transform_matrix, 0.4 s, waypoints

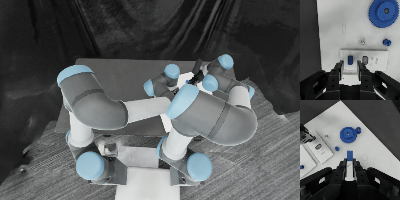R 511 -277 121, 18 41 -90, 91 -41 0, 11. L 429 -135 61, 0 0 -100, 30 -96 0, 27. Camera -92 -42 1046, 46 2 -89, 1 -100 -2
right matrix: 0.364 0.913 0.182 0.511 0.818 -0.408 0.406 -0.277 0.445 0.001 -0.896 0.121; gripper: 0.011
left matrix: 0.955 0.295 0.002 0.429 0.295 -0.955 -0.003 -0.135 0.001 0.004 -1.000 0.061; gripper: 0.027

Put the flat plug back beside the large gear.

right matrix: 0.364 0.913 0.183 0.511 0.818 -0.407 0.406 -0.277 0.445 0.003 -0.895 0.121; gripper: 0.000
left matrix: 0.956 0.294 0.004 0.428 0.294 -0.956 -0.003 -0.136 0.003 0.004 -1.000 0.037
